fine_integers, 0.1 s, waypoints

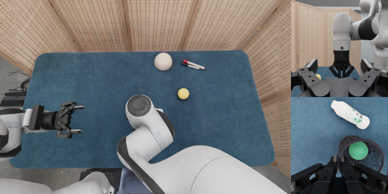R 303 56 130, -1 1 -100, -99 -14 1, 5. L 283 289 273, 14 -97 19, -99 -14 1, 85. Camera 181 18 880, 34 5 -94, 11 -99 -1
30274,5644,12957,23705,-20566,-233,482,28309,28885,27285,11588,-9982,14014,8485

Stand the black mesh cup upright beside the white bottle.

31798,6622,11057,23727,-20733,-53,74,27830,28800,27666,11753,-10132,13867,8500
